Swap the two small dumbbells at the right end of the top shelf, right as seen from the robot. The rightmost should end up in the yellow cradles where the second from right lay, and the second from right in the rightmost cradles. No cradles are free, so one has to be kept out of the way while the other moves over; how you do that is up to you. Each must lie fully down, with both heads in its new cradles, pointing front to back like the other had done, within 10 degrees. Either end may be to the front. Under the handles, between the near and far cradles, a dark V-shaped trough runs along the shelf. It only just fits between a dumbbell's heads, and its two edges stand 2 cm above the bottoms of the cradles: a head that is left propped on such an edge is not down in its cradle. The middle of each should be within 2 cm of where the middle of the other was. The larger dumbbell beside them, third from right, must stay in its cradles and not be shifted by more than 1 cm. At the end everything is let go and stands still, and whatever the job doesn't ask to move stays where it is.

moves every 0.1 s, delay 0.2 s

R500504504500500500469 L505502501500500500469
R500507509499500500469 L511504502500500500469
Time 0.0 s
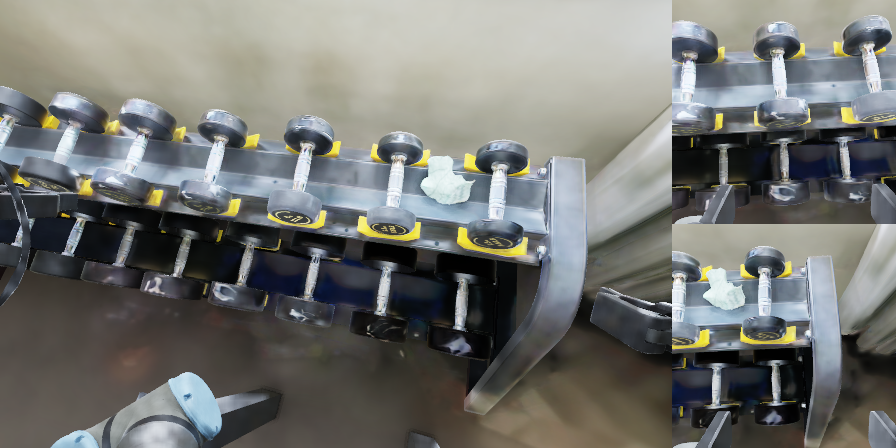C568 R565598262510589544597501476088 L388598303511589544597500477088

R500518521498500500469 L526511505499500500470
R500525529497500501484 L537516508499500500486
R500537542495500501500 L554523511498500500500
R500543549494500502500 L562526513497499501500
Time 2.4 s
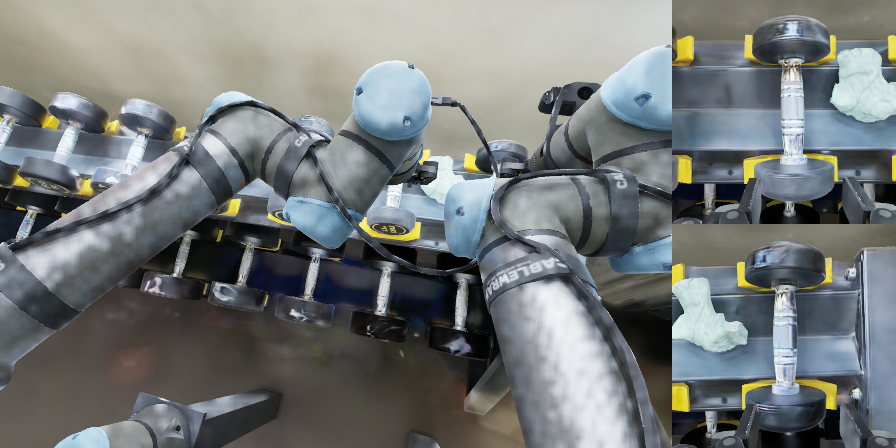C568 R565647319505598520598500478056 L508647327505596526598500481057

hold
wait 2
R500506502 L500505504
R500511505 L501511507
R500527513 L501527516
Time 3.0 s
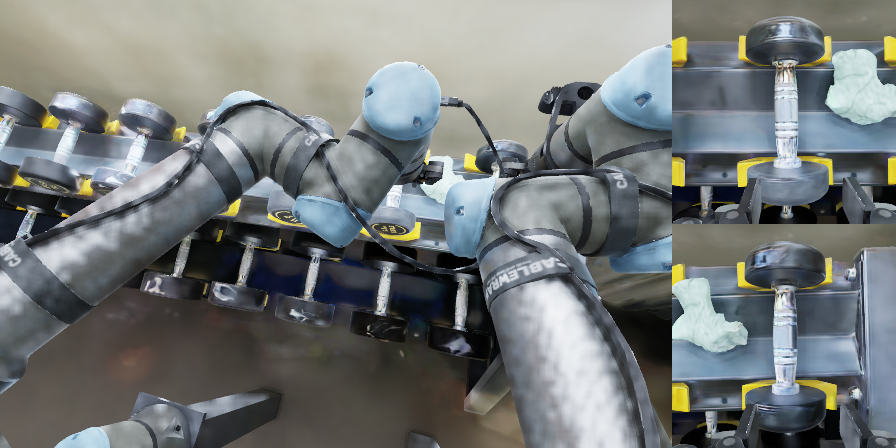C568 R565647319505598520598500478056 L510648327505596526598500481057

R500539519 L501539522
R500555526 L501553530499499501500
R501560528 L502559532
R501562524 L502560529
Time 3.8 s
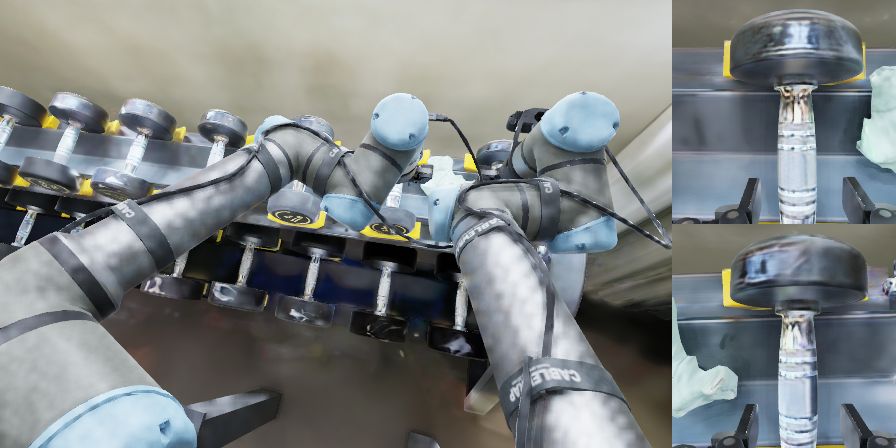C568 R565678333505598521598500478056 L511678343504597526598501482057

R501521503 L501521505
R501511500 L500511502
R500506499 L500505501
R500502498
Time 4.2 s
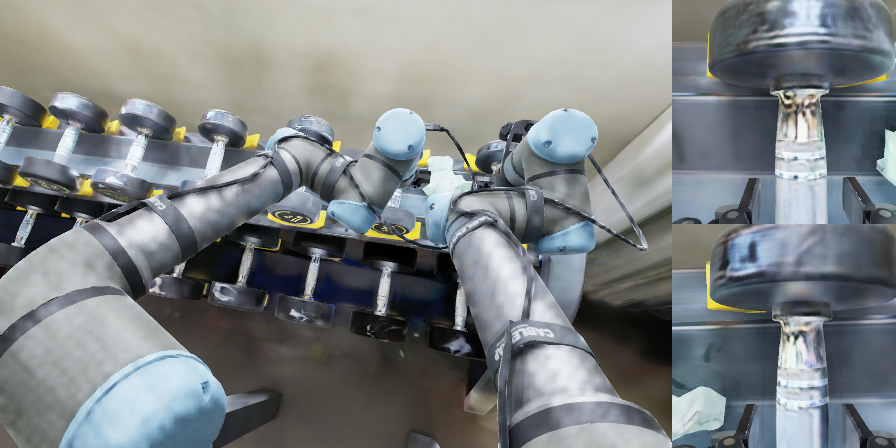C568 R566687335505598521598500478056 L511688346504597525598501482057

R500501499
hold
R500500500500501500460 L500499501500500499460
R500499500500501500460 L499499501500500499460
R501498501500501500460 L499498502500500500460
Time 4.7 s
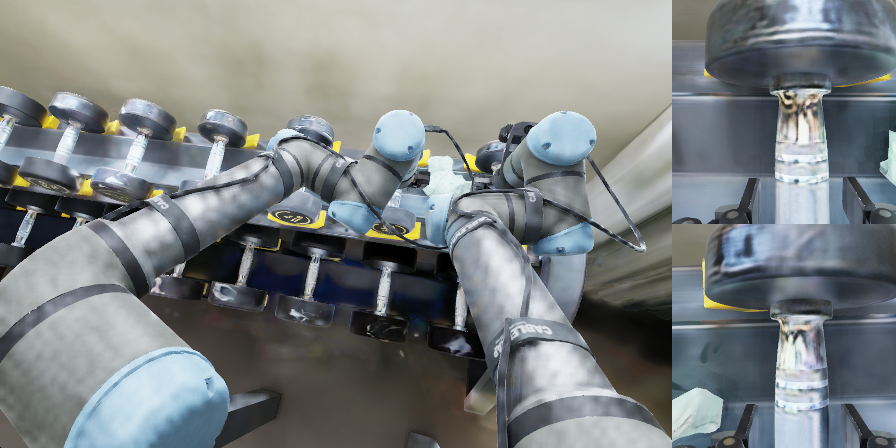C568 R566688335505598521598500478056 L511688346504597525598500482056

R501498501499500500460 L500497501500500500461
R500497502500500500467 L500497502500500500467
R500496503500500500467 L501496503501500500467
R500495503501500500467 L501494504501500500467
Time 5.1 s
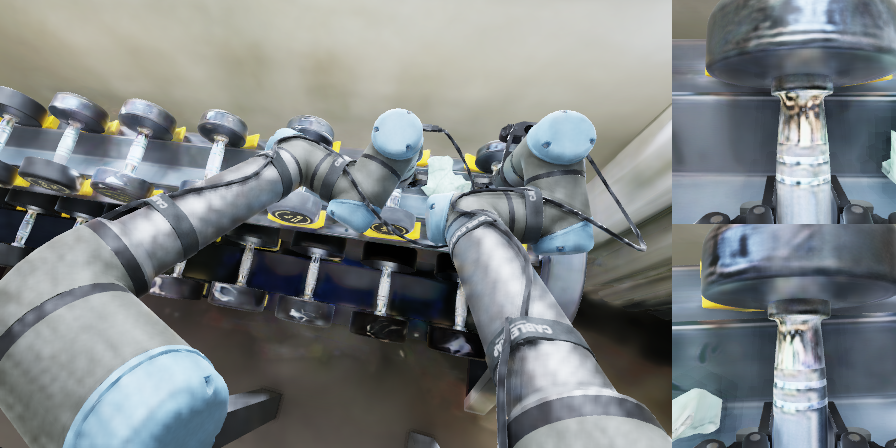C568 R566688335505598520597500477034 L511689346504597525598500482033

R500493503 L501493505
R500490502 L502490504
R500487502 L502487503
R500480502 L502482502
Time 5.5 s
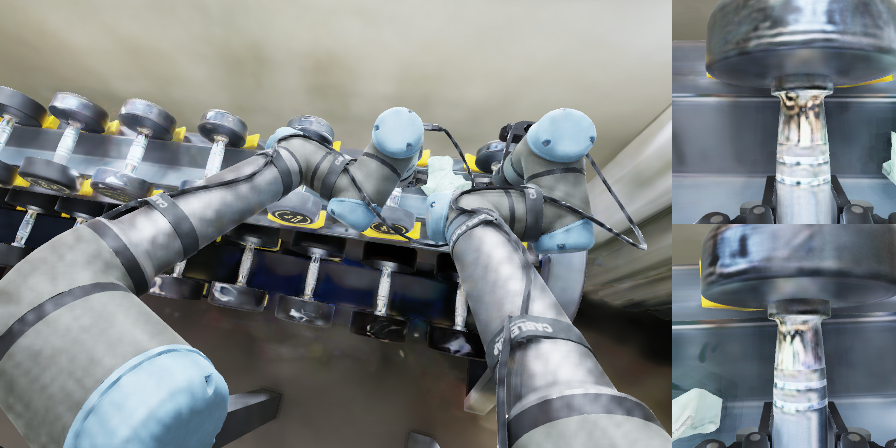C568 R566688335505598519597500477034 L511688346504597525598501482033

R500476503 L502475502
R500465502 L501465502
R500458502502499500490 L500458501
R498449501 L496443501
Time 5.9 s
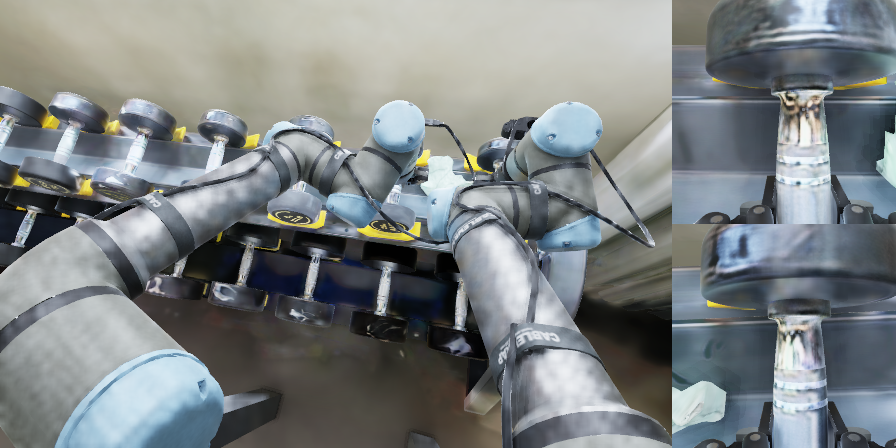C568 R566683334505598519597500477034 L510684346504597524598501482033

R497447502502498500490 L493433501502501499490
R489447503 L481428503
R481449505502498500490 L473430505502502499490
R463458508 L455443509
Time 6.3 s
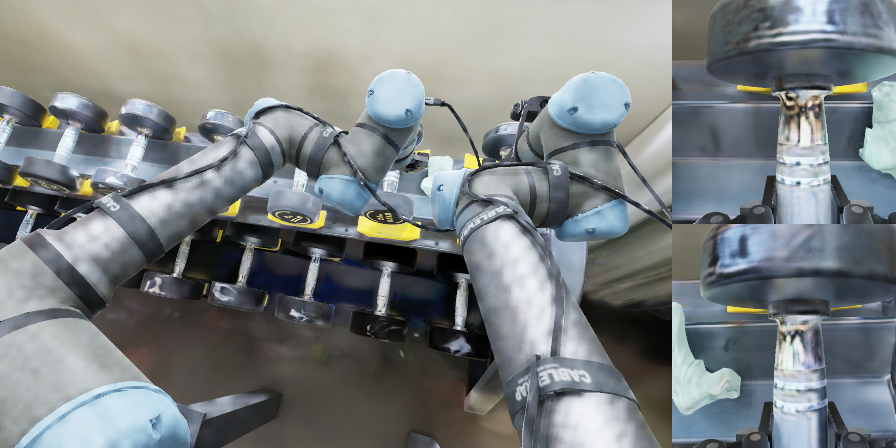C568 R565668333504598519598500479034 L508667345504597524598501481033

R453466511 L445454511
R439479514 L433472514
R436486515 L430482515
R432492516 L427491516
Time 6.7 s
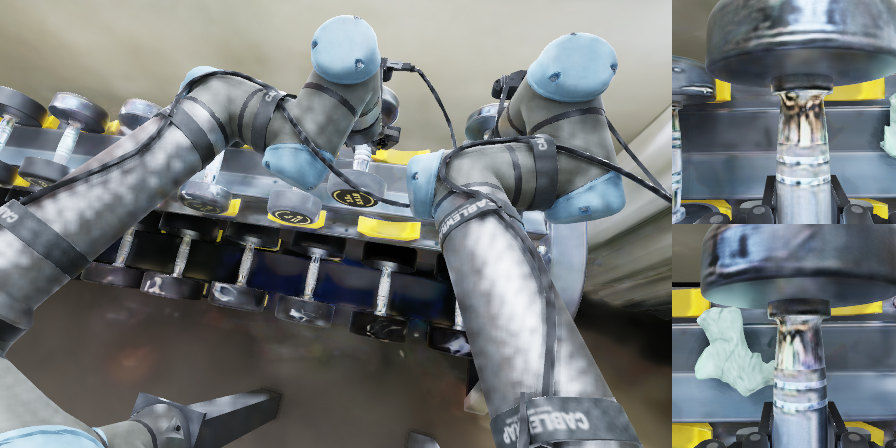C568 R552657336504598519598500480034 L492649348504597525598501480033

R433495516 L427492517
R437504516 L430493517
R440512516 L432493517
R453528515 L444493514
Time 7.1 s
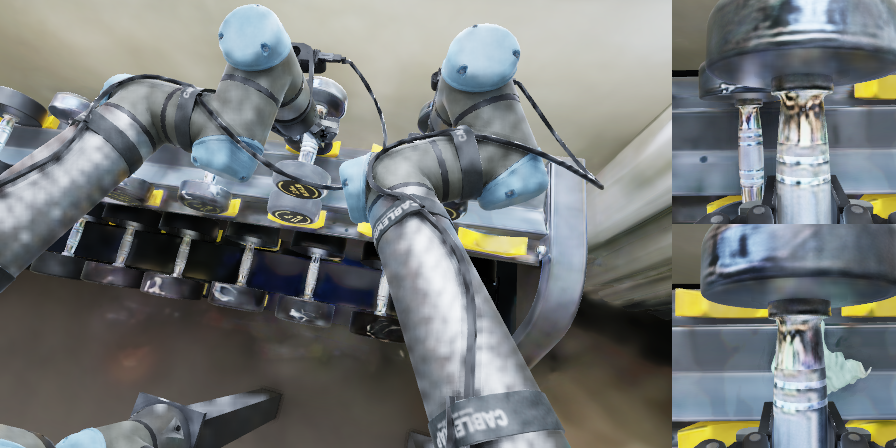C568 R528655340504598519598500480034 L465648353504597524598501480033

R463538513 L452494511
R481543509 L471494508
R489542507 L479494507
R498529505 L492494504
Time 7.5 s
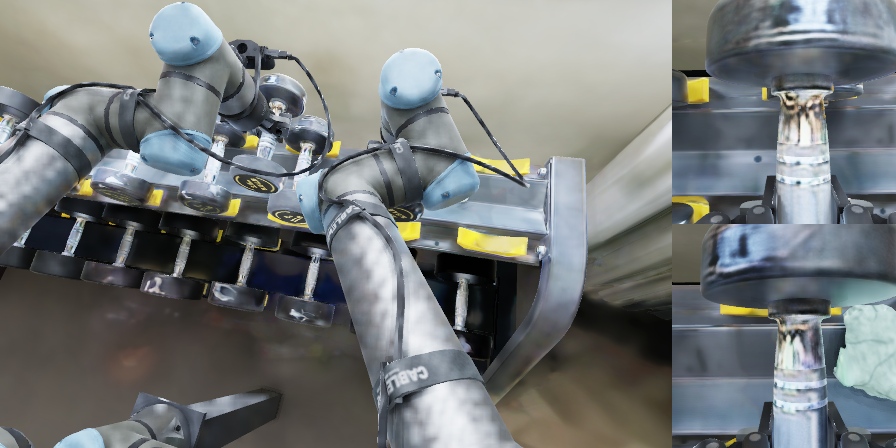C568 R512667344504598520598500480034 L445647357505597524598500480033

R499519504 L496494503
R499505503 L500494502
R499500503 L501494502
R500496502 L501494502
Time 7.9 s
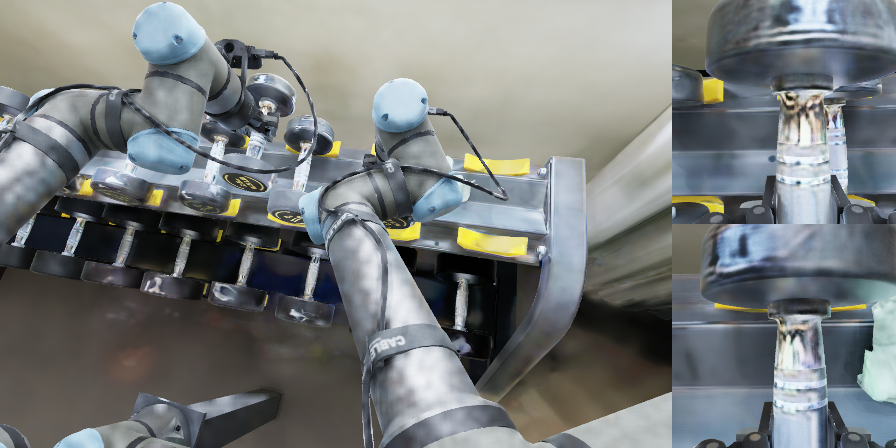C568 R511678345504598519598500480034 L442647358505597524598500480033

R500495502 L501494502
R500495503 L501495502
R499495503 L501496502
R499495502 L501496501
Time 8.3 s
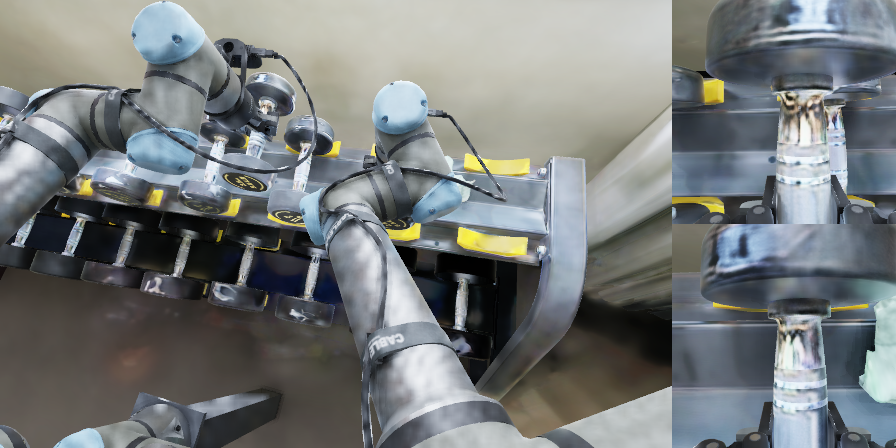C568 R511679345504598520598500480034 L442647358505597525598500480033

R500496502 L501497501
R500496501 L500498501
R500497501
R499498501
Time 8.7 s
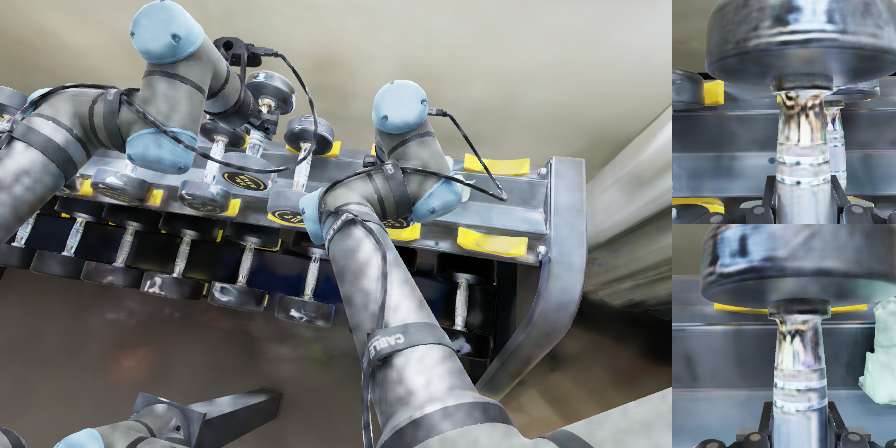C568 R511678346504598520598500480034 L442646358505597525598500480033

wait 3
R500503501
R500506501
R500513501
R501519499499499500490
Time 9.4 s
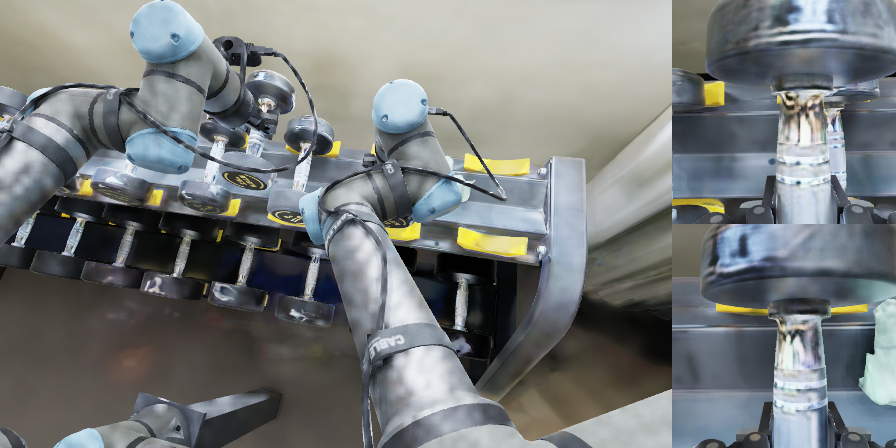C568 R511678346504598521598500480034 L442646358505597526598500480033

R501521499
R501519500
R501517500
R501515500
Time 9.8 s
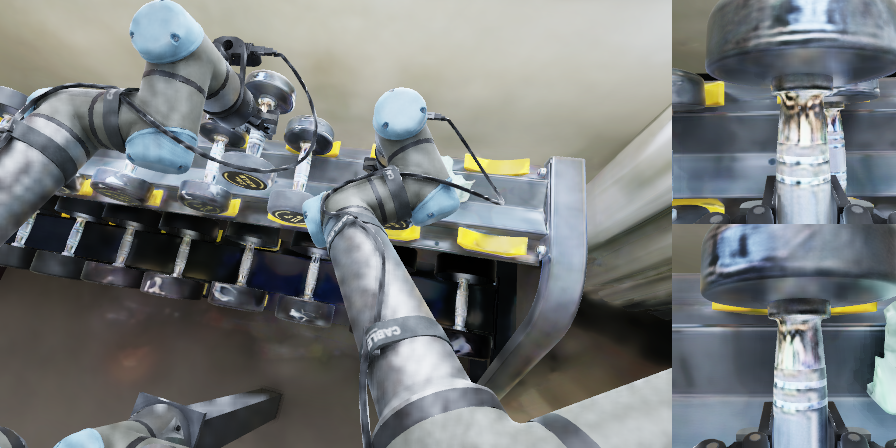C568 R511683346504598521598500481034 L442646358505597526598500480033

R501510499
R501506499
R501503498
R501503498
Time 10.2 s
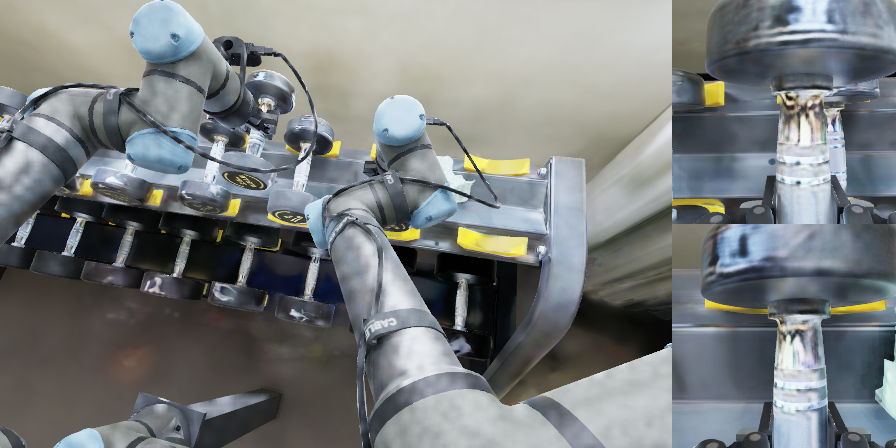C568 R511686347504598521598500481034 L442646358505597526598500480033

R500503499
R500502500
hold
hold
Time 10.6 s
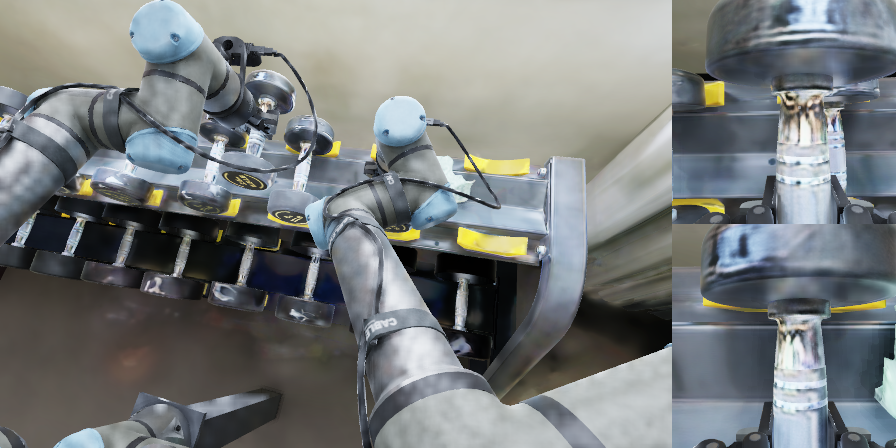C568 R511687346504598520598500481034 L442646358505597526598500480033

hold
R500500500500500500514
R500500500500500500514
R500500500500500500514
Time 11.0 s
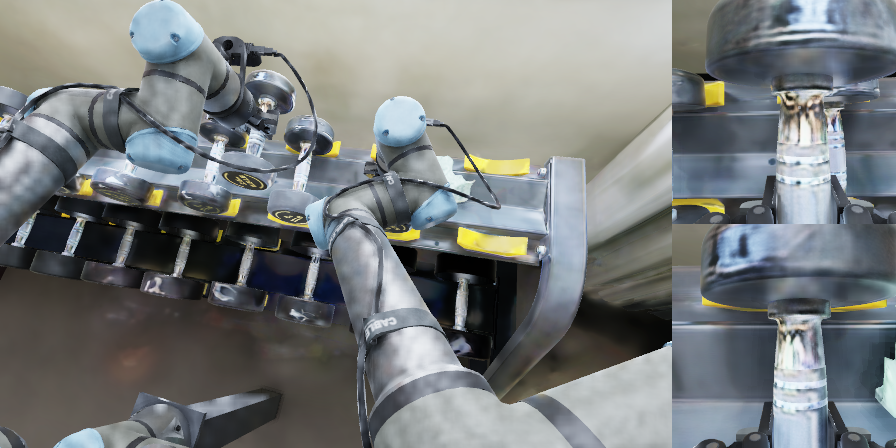C568 R511687346504598520598500481034 L442646358505597526598500480033

R501500498499500499510
R501496496
R500490496
R498473494
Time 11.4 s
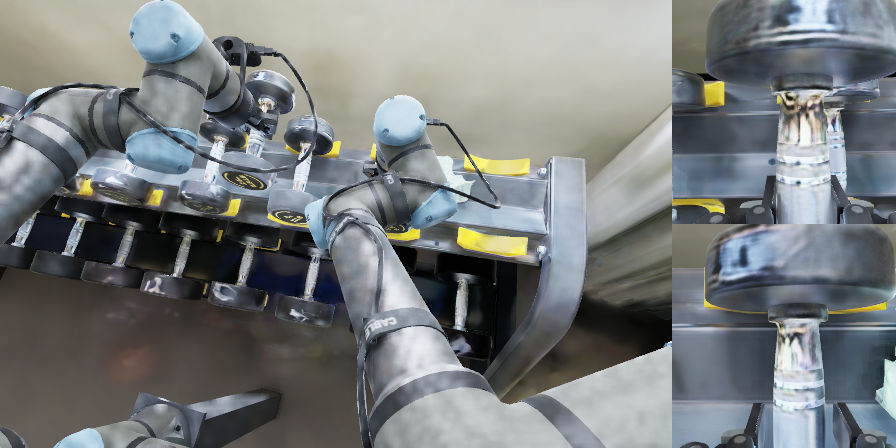C568 R511686347504598520598500481048 L442646358505597526598500480033

R498461492
R499445487 L505500499
R501439484 L510500498
R512438474 L524500495
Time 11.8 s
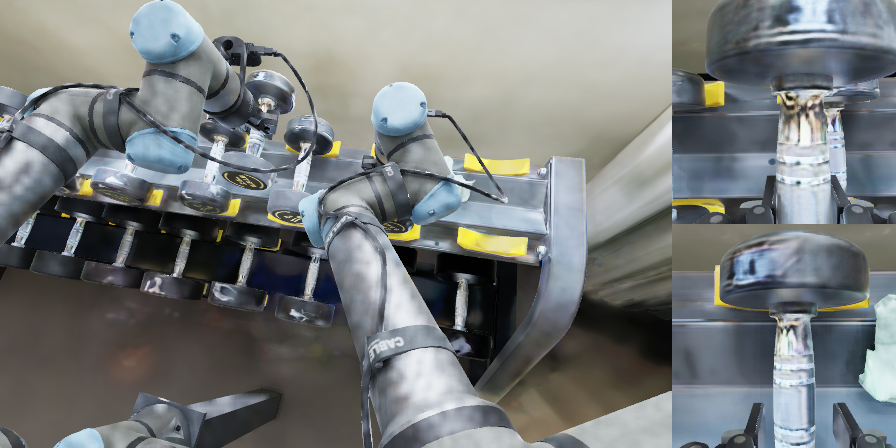C568 R511676344504598520598500481048 L442646358505597526598500480033

R522443467 L533502493
R538455457 L550504489
R546464452 L558504487
R553472448 L569504484
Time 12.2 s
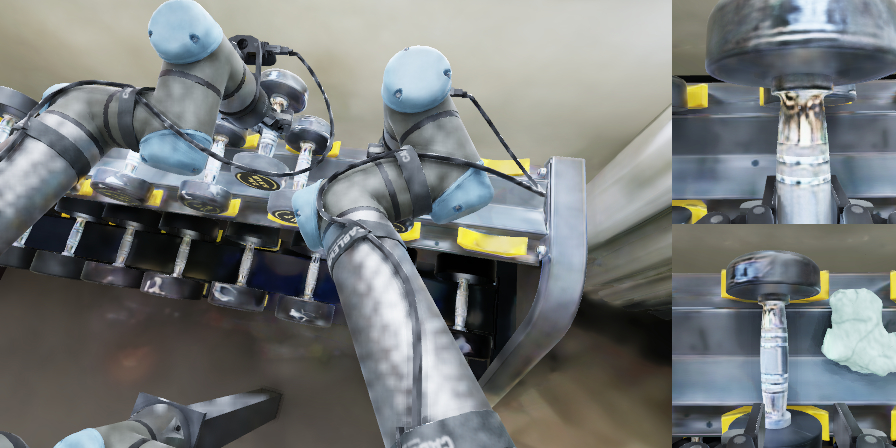C568 R516655335504598520598500481048 L451645357505596526598500480033

R553473448 L570504484
R554474449 L573504484
R554474449 L572504484
R554474449 L573504484
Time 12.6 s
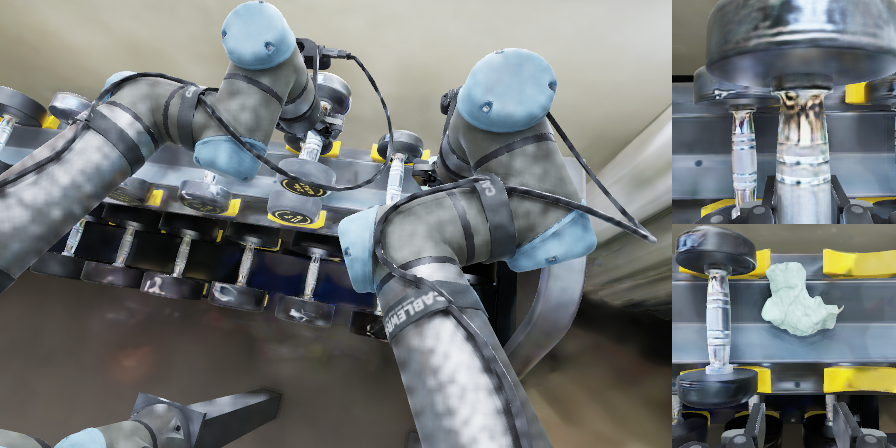C568 R534643317504598520598500481048 L474646352505596526598500480033

R553474448 L572505484
R553474448 L572505484
R553474448 L572505484
R553474449 L572505484
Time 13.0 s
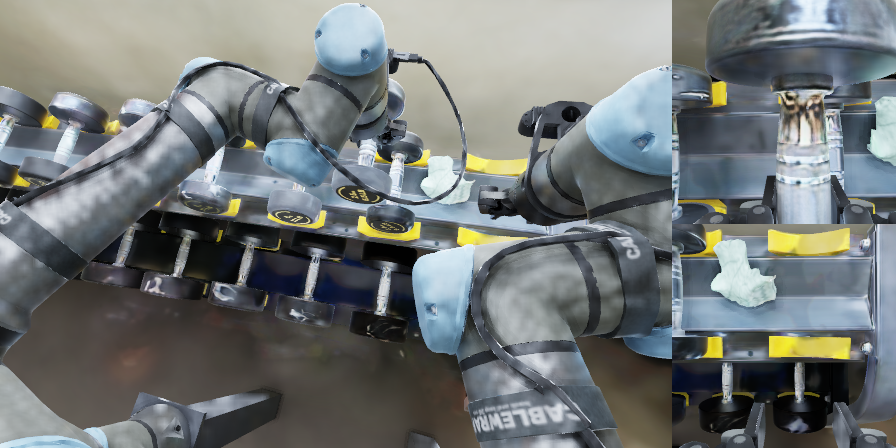C568 R554633299505598520598499481048 L501646346505596526598500480033

R552475450 L572506484
R545478457 L570508484
R537481464 L569510485
R524488477 L567514486
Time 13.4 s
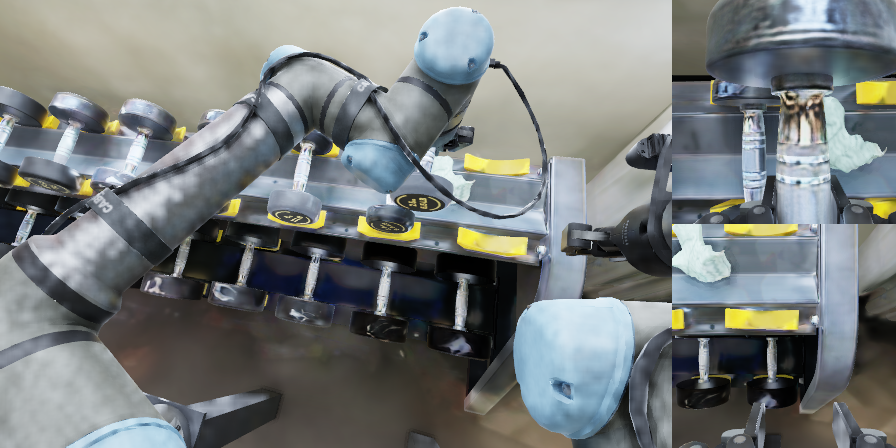C568 R573624281505598520598499481048 L527646341505596526598500480033

R517492484 L567517486
R507497493 L559527488
R503499496 L553535490
L538550494
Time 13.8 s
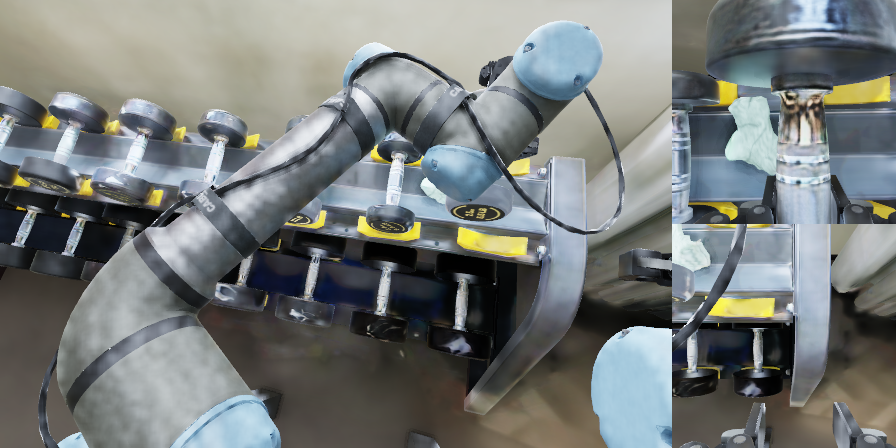C568 R582619273505598520598499481048 L551650336506596526598500480033

R499502500 L529557497
R499502500 L514556499
R499502500 L507549501
L501534500
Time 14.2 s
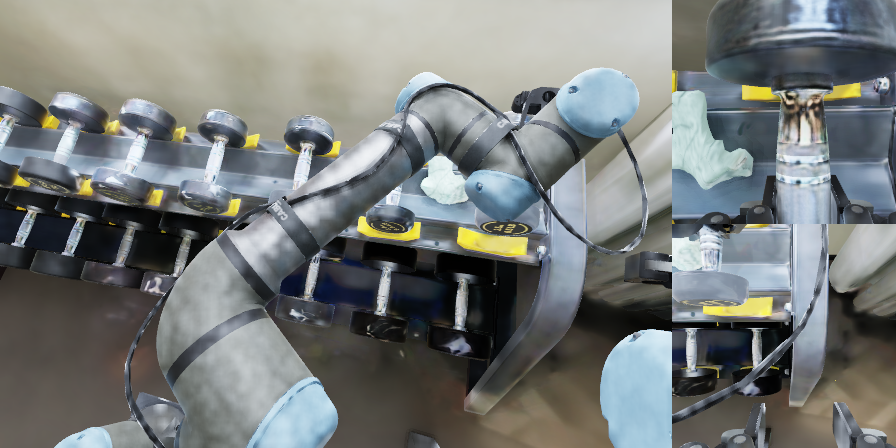C568 R582618273505598520598499481048 L565666335505596526598500480033

L500526501
L499513500
L499508500
L499504499
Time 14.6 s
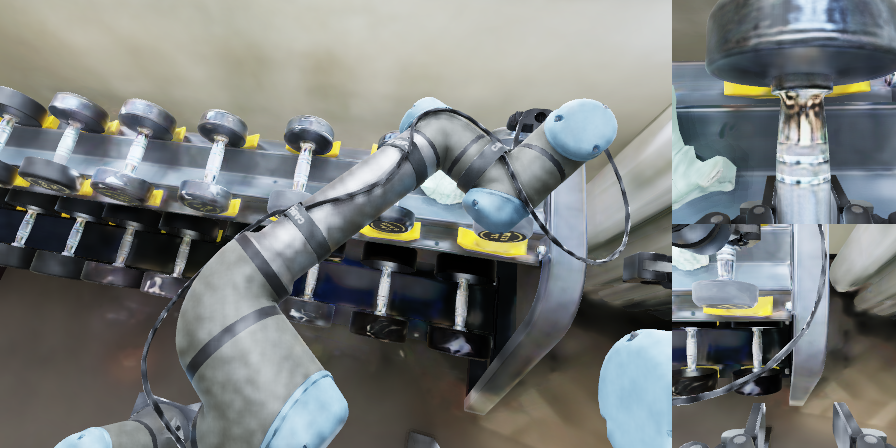C568 R582619273504598520598500481048 L566677335505596526598500480033

L499503500
L499503500
L499503500
L499503500
L499502499
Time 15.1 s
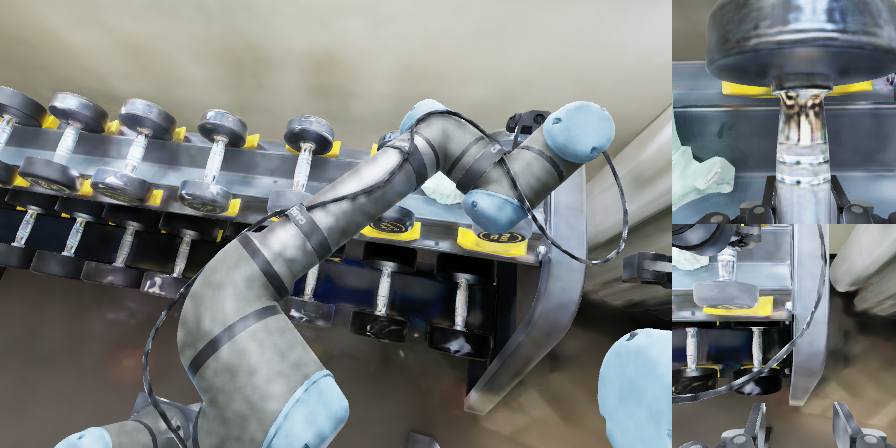C568 R582619273504598520598500481048 L566678335505596526598500480033

hold
hold
hold
hold
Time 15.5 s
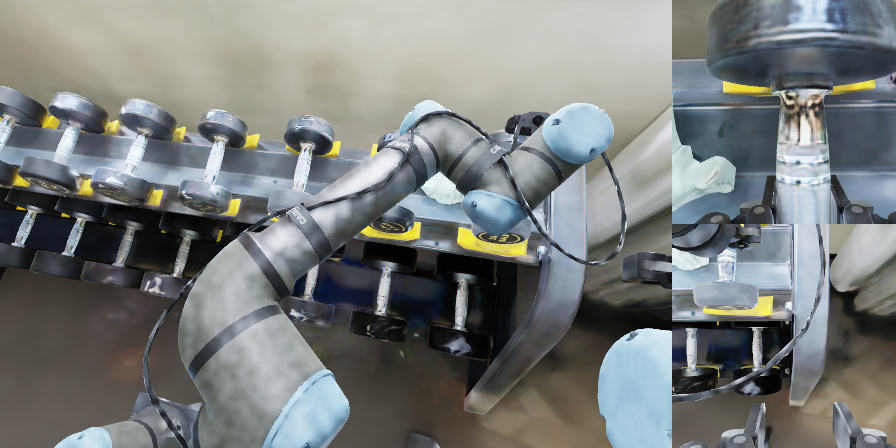C568 R582619273504598520598500481048 L566679335505597526598500480033

L501503500
L501506500
L501512500
L500516500
L500518500
L500517501
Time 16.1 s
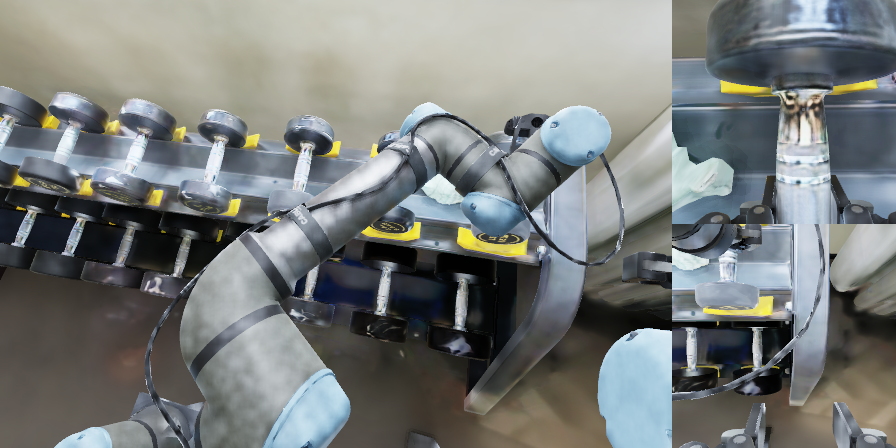C568 R582619273504598520598500481048 L566681335505596526598500480033

L500514501
L500512501
L500507500
L500504500
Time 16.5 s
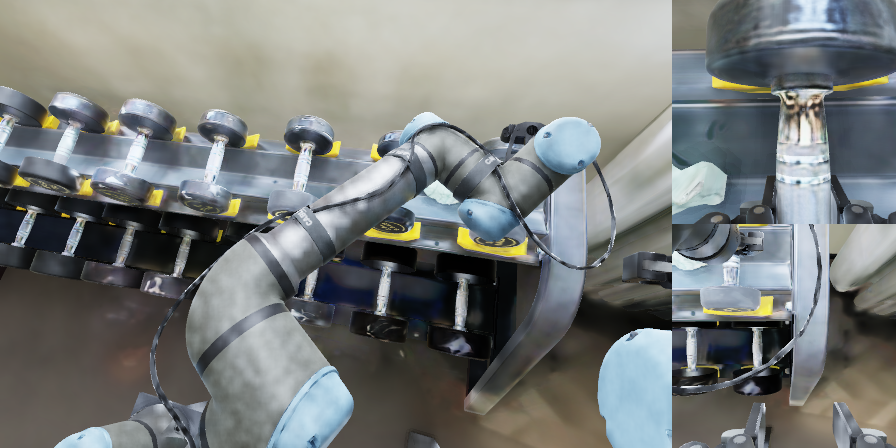C568 R582619273504598520598500481048 L566686335505596526598500480033

hold
hold
hold
L500501500500500500515
L500501500500500500515
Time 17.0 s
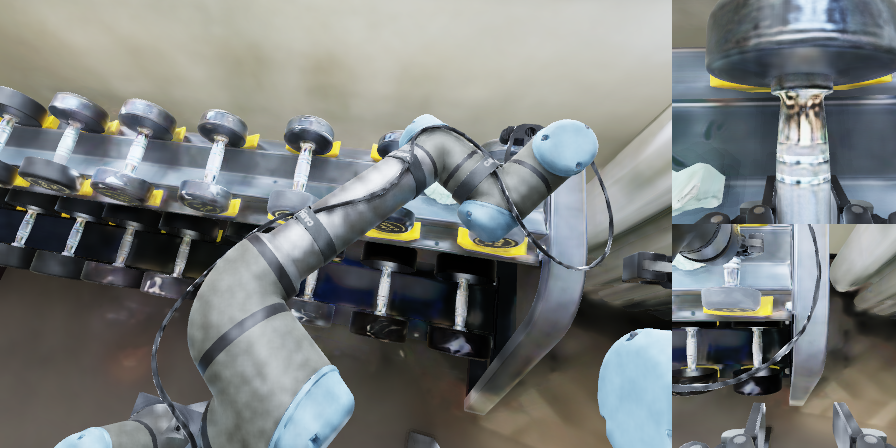C568 R582619273504598520598500481048 L566687335505596526598500480033

L500500500500500500515
L499501499499500500509
L498495497
L499488495
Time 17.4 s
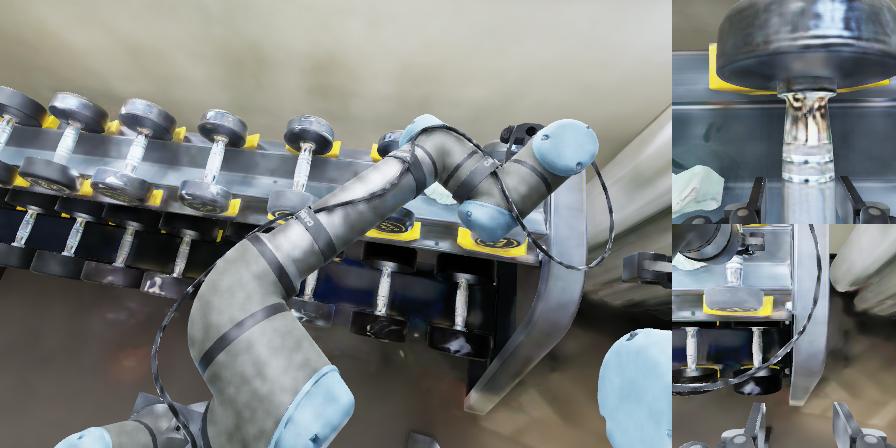C568 R582619273504598520598500481048 L566687336505596526598500480048

L498470491
L498458487
L493440484
L488434482
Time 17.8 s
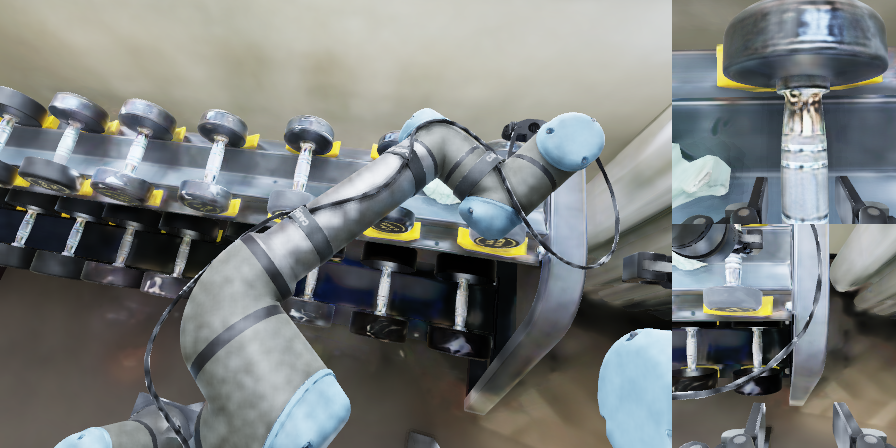C568 R582619273504598520598500481048 L566680334505597525598500480047

L476432482
L468435482
L457440485
L452443487
